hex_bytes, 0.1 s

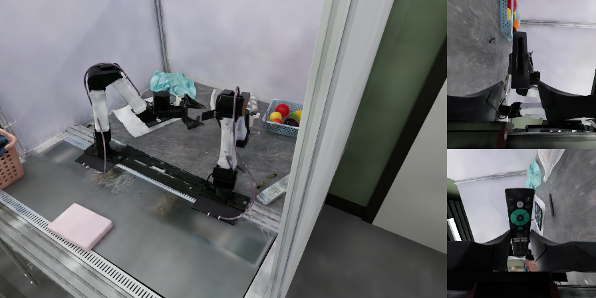R -19 759 1188, -37 4 93, -9 99 -8, 44. L -102 748 1152, 96 12 25, 11 -99 4, 85. Camera 902, 0 64 77, 100 0 0

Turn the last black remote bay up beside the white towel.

800800800800800800FFF80080080080080080013D
